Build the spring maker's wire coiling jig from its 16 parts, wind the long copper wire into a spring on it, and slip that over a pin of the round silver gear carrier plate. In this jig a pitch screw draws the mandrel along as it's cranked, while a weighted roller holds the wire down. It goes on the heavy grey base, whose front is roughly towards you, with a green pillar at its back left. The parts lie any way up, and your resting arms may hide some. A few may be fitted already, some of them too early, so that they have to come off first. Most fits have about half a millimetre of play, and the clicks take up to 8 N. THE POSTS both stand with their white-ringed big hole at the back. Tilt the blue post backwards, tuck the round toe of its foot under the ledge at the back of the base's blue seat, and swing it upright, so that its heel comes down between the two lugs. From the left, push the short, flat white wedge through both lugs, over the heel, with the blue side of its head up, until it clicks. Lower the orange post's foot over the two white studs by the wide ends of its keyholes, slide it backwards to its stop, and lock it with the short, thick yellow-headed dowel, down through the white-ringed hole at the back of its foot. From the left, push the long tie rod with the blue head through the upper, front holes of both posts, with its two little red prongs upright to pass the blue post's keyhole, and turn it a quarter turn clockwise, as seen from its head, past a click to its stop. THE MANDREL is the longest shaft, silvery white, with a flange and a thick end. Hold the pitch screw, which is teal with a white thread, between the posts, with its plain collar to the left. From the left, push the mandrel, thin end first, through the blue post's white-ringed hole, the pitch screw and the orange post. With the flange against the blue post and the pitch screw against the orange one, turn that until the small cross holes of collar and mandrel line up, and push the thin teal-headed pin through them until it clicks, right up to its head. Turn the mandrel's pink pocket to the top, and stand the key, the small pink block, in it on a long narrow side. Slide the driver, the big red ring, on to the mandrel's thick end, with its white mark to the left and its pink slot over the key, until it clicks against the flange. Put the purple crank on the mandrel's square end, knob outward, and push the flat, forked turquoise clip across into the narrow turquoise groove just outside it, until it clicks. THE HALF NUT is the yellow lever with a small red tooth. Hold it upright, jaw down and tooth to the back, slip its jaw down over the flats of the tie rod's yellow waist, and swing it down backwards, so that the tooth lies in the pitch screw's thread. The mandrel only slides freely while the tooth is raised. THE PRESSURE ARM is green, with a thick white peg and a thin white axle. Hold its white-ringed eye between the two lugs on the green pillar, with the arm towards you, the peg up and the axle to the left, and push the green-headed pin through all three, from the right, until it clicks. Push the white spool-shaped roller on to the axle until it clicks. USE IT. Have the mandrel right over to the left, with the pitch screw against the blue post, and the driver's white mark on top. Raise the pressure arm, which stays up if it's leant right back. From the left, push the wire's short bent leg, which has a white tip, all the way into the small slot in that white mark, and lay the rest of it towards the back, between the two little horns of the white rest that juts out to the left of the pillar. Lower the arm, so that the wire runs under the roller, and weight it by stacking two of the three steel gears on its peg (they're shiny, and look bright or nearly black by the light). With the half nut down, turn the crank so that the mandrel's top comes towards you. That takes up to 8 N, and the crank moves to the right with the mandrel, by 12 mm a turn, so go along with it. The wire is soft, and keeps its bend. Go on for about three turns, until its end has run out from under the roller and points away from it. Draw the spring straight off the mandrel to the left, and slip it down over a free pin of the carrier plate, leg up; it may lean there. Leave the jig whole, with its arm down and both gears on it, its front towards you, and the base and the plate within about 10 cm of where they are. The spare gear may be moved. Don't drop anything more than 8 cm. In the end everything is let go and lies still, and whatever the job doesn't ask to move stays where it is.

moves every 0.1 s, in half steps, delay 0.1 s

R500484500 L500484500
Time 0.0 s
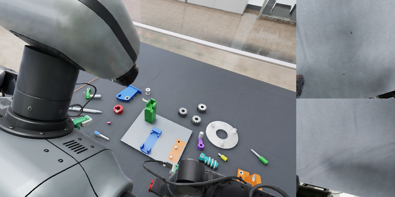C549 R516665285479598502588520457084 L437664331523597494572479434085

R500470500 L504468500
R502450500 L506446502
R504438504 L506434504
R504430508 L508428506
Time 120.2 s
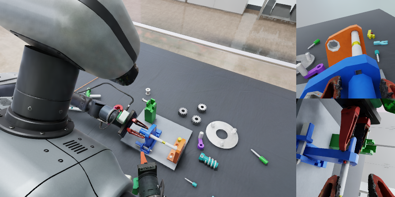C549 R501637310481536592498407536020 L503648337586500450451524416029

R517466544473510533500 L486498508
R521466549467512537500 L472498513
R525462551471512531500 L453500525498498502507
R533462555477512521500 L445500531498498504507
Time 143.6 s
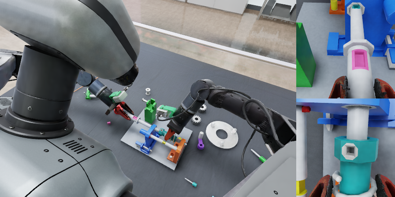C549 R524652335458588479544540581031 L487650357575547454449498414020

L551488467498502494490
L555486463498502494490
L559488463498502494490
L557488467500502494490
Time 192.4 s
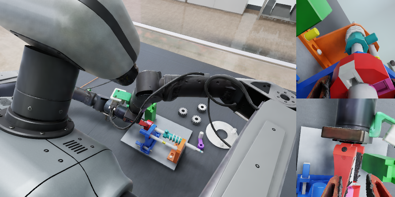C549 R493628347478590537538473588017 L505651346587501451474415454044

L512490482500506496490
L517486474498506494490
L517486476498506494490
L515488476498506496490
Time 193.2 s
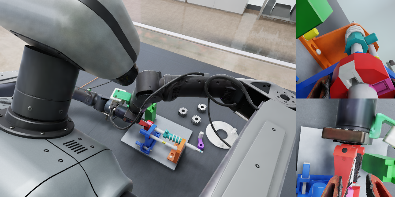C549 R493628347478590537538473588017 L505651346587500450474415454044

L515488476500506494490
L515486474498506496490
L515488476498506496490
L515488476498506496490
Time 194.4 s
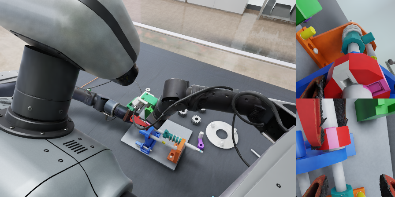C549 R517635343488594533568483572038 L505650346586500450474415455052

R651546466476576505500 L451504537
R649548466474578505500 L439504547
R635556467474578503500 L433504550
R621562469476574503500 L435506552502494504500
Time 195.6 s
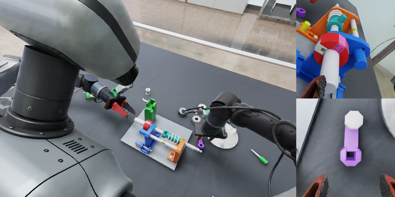C549 R560658334501600507599500489038 L488641354576513436455440434051

R496504500 L559466469569534478500
R496504500 L563466468569534478500
R496504498 L569470462569536478500
L573474458569538478500
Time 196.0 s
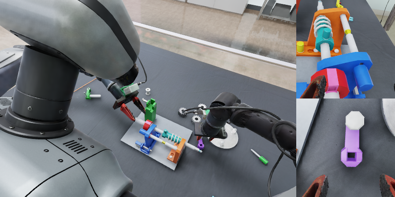C549 R560658334501600507599500488038 L498636348562536430432481429051

L579478450567538478500
L583480444567538478500
L587484444561534477500
L589486446557532479500
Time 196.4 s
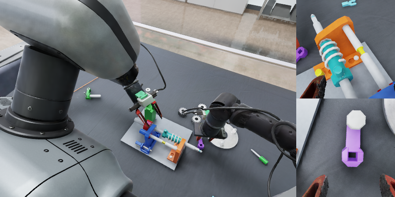C549 R559658334501600507599500488038 L510633340553556437418517446051

L577490450536520487500
L569488454518510492500
L549492471508504498500
L534494487
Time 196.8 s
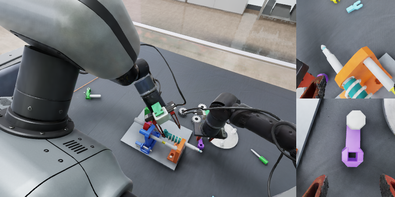C549 R559658334501600507599500488038 L526631328549567445413537467051

L520496500
L510500508
L506502512
L506502514
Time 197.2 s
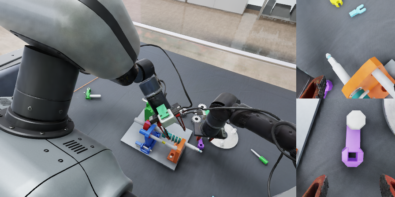C549 R559658334501600507599500488038 L528630326549568445413537468051

L506502514
L504502512
L502502508
L502502506
L502502506
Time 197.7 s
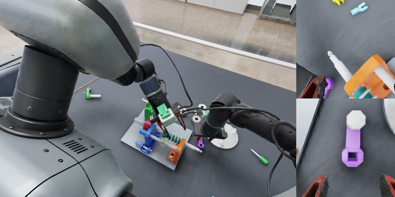C549 R559658334501600507599500488038 L529630327549568446413537468051

hold
hold
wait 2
R502512502
R502524502498498500500
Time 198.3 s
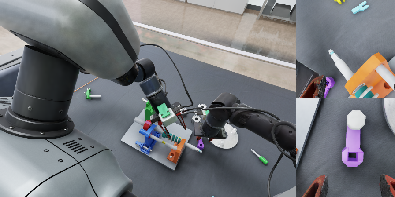C549 R559658334501600507599500488038 L529630327549568446413537468051

R500542500
R496554500
R494552498
R492546498
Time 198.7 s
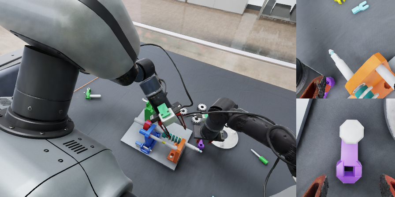C549 R561666335501600507599500488038 L529630327549568446413537468051

R494532500
R494524500
R496512500
R496506500
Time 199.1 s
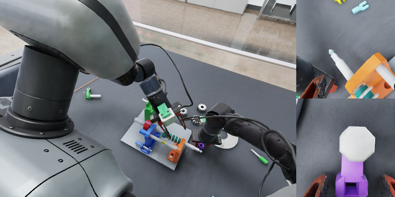C549 R560671335501600506599500488038 L529630327549568446413537468051

R498502502500498500461
R498500502500498500461
R498500502500500500475
R498500502500500500477
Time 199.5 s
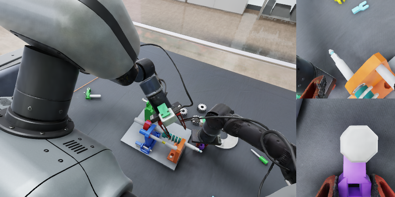C549 R560672335501600506599500488023 L529630327549568446413537468051

R498500502500498500477
R498500500500500500477
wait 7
R504482498
R504464496
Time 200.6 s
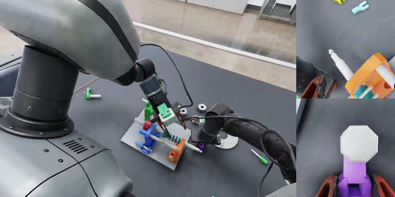C549 R560672335501600506599500489023 L529630327549568446413537468051

R506462500496512502490
R512466504492522504490
R510470500486538512490
R510470496480552516490
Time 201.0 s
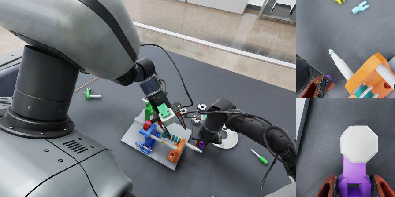C549 R559667333497600501597504478023 L529630327549568446413537468051

R514470492474564517490
R516470488470570519490
R514472486468570519490
R514476486468570519490
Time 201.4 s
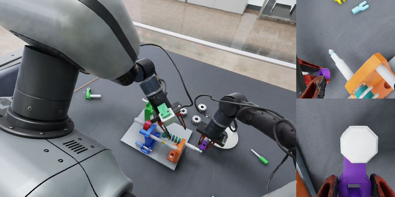C549 R559663330479597486576507436023 L529630327549568446413537468051

R512480484466568519490
R513484478463568521490
R513486478461568521490
R513486478459568523490
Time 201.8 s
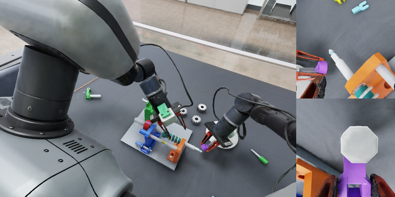C549 R559659327456587478537496407023 L529630327549568446413537468051

R511488476457566525490
R511490474455564525490
R511492474453562527490
R511492474453562527490
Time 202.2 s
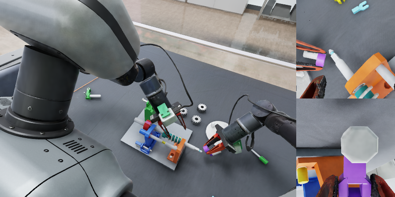C549 R559656324432570480496469405023 L529630327549568446413537468051

R509494476453558529490
R511494476453556531490
R509496478451552531490
R507496476451548533490
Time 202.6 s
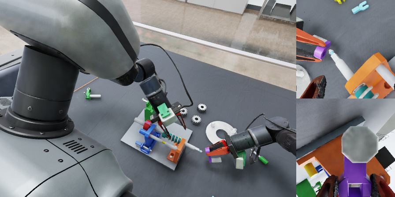C549 R559653321413548492472437427023 L529630327549568446413537468051

R505494476449546537490
R505496476447546539490
R502498480449540541490
R500500482451536541490
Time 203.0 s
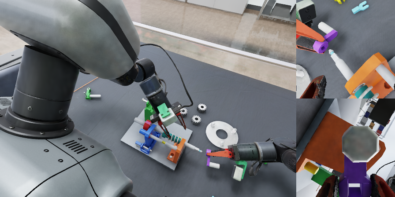C549 R559651319403523508475410464023 L529630327549568446413537468051

R494502488459528537490
R492504494467520531490
R494504498477514523490
R494502498486508516490
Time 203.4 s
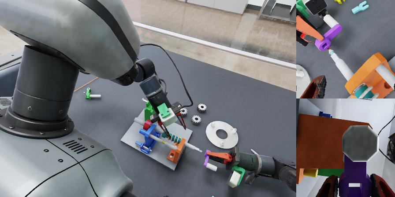C549 R557650318402504522494400492023 L529630327549568446413537468051

R496500498492504508490
hold
hold
hold
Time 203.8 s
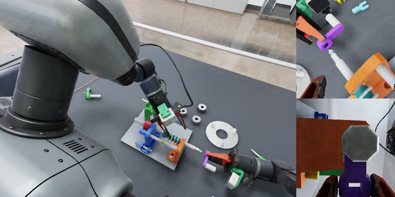C549 R557651317403500524499400498023 L529630327549568446413537468051

hold
R492498508506500496490
R482498514512498494490
R482498514508498496490
R488498512
R488496512
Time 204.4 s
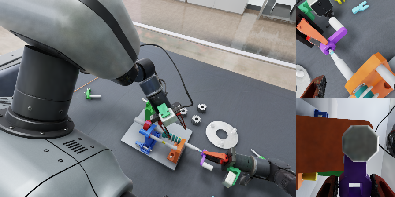C549 R555651319403501525498400495023 L529630327549568446413537468051

R488496510
R492496508
R496498506
R498498506
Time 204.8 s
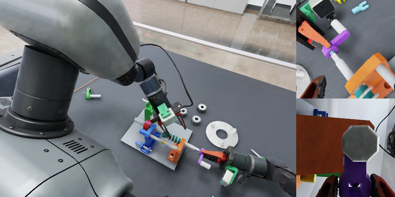C549 R553651320403501525498400494023 L529630327549568446413537468051

R498498504
R498498504
R500498504
R500498504
R500498504
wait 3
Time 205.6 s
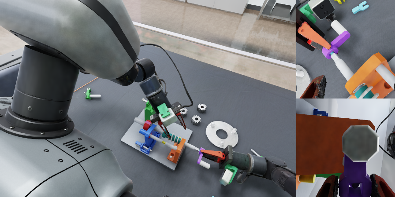C549 R553651320403501524497400494023 L529630327549568446413537468051

R488496508
R478496517
R467494521502498500490
R461494525
R459494527
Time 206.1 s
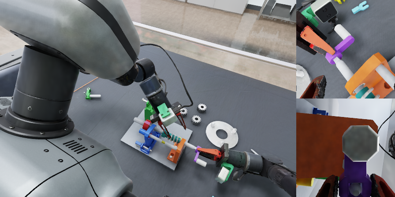C549 R549651322403502523496400493023 L529630327549568446413537468051

R463494523
R461496523
R463494523
R474494517
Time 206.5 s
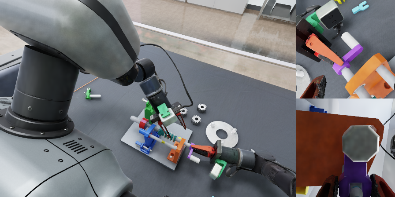C549 R545651325403503523496400493023 L529630327549568446413537468051

R484496512
R488496510
R488496510
R488496510
R488496510
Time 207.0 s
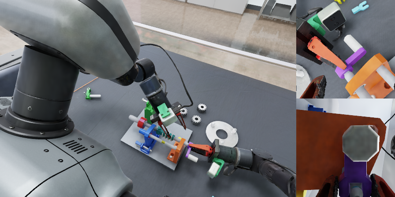C549 R543651326403503523496400493023 L529630327549568446413537468051

R490496510
R492496508
R494496506
R494496506
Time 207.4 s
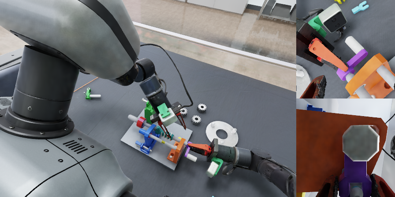C549 R542651326403502523496400493023 L529630327549568446413537468051

R496496506
R496496506
R484496512498500504490
R472494515498500506490
R474494515500500506490
R484494510
R488494508
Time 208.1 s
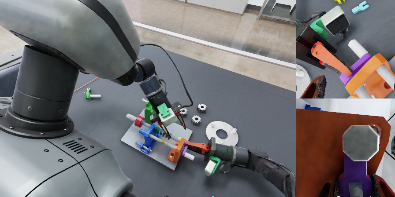C549 R540651327403502523497400494023 L529630327549568446413537468051

R488494508
R486494508
R486494508
R486494508
R488494508
R488494508
R488494508
R488494508
R488494508
R498496504510500496490
R508498502520502488490
R506498502532502481490
R504496502541502477490
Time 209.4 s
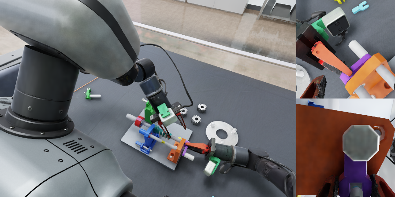C549 R540651327403504523492402485023 L529630327549568446413537468051

R504496502547502473490
R504496502549502471490
R504496502549502471490
R504496502549502471490
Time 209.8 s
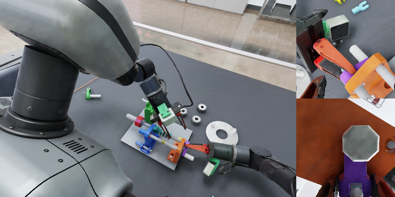C549 R540651327404514526475415454023 L529630327549568446413537468051

R504498502549502471490
R502498502549502471490
R502500500547502471490
R500502498547502471490
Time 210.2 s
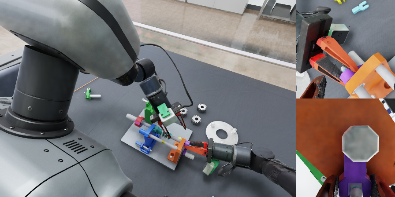C549 R540651327407522531462438431023 L529630327549568446413537468051

R500502498549502471490
R500502498547502473490
R500502498541502477490
R500500498537504479490
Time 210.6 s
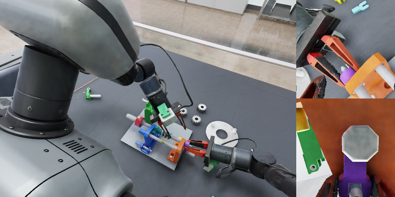C549 R540651327413528541453478414023 L529630327549568446413537468051

R500500498526504487490
R500500498516502490490
R500500500508500496490
hold
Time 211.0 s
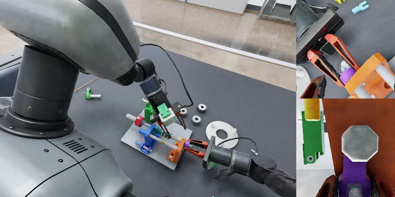C549 R540650327416528546451496413023 L529630327549568446413537468051

hold
hold
R502498500 L494508494506504496500
R504496500 L488516488514506490500
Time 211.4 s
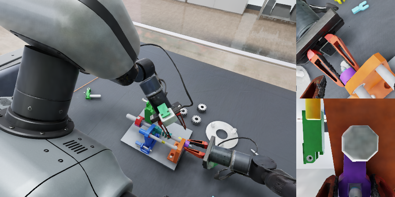C549 R540650327416528546451498413023 L529630328550568447413538468051

R504496500500500498514 L483522478526512481500
R504496500500500498514 L479528467537516473500
R504496500502500498512 L477530465539512465500
R508502494 L477530461537508457500
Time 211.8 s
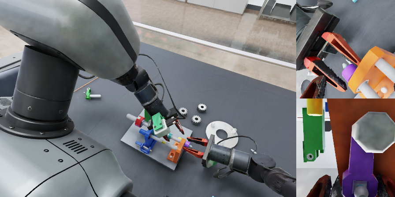C549 R539649328416528546451499413034 L528634325558570459420558485051

R524500483 L473532461527494457500
R539496477 L473532463517482458500
R555488469 L471534461507470462500
R565486468 L471536463501462466500
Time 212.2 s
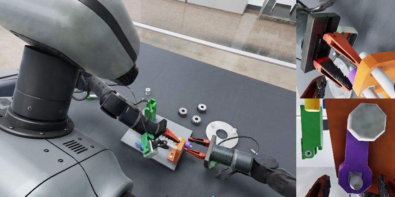C549 R542648326415527546452498412035 L526639320581555478443582496051

R557490471504498494492 L473538457495454472500
R545494477510496488492 L477536455491448476500
R532496481523488479495 L477534449488446480500
R529496479533482471500 L479532447488444484500
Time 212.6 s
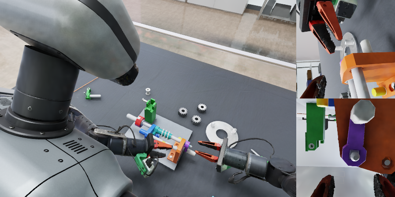C549 R549646322415528544455506411029 L521644317593536509466592481051

R527496477543474463500 L479534453492450492500
R525496473549468457500 L483530456496458496500
R525496473551464457500 L489520466498472498500
R527496471551462457500 L493516472498482500500
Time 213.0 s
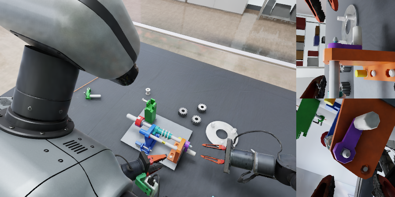C549 R553646318415537538480543412029 L517650311587530539481594471051

R523496473551458459500 L496508486498490500500
R523498473549456461500 L500502494
R521498473549454463500
R519500472549454463500
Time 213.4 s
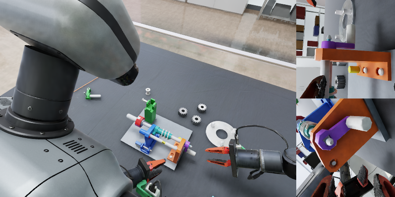C549 R556646314417549528521572434029 L517651308585530544483594469051

R519500472547452465500
R519500470545450467500
R519500470545448467500
R517502470545446469500
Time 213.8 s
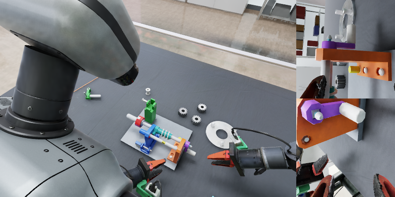C549 R558647309422560518556579475029 L517651308585530544483594469051

R517502472543444471500
R517504472541442473500
R515504472539440473500
R515504470539440475500
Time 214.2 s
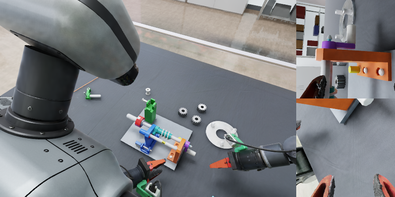C549 R560648304430571507570566526029 L517651308585530544483594469051

R513504472537438477500
R515506470535438477500
R513506472533436479500
R513508472531434479500
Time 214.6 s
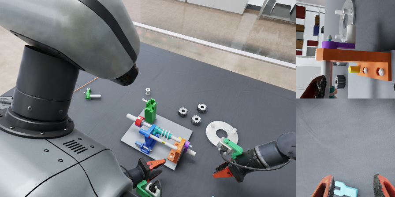C549 R561650300441581499557542571029 L517651308585530544483594469051

R513508472528432481500
R511508472528432483500
R511512470524432485500
R509516468522430485500
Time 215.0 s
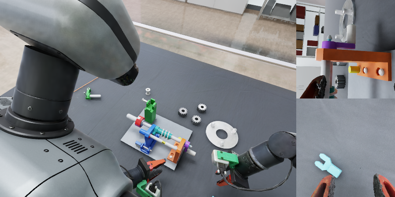C549 R562651296455589491518518597029 L517651308585530544483594469051

R507518470520428486500
R503518472518428488500
R501520474514432490500
R499522474512434490500
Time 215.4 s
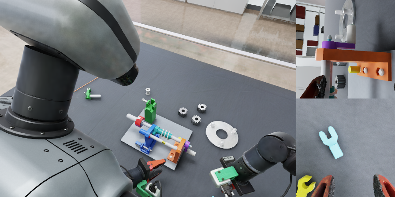C549 R564654292469594487468503595029 L517651308585530544483594469051

R499524478508444492500
R496522480504454496500
R498518486500470498500
R498514488498480498500
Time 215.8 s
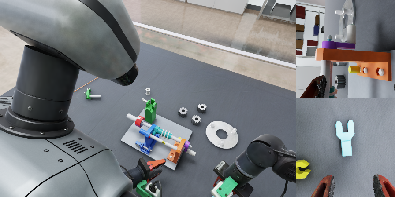C549 R563657290479597484436499577029 L517651308585530544483594469051

R500510490498490498500
R500506492
R502504492
R502504492
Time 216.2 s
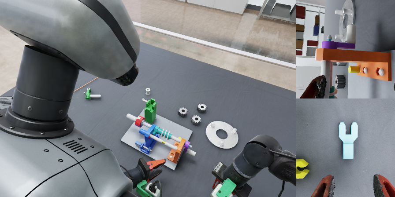C549 R563659289481597483432500573029 L517651308585530544483594469051

R502504492
R502504492
R502502494
R502500496
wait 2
R500512498
R498524498502498500500
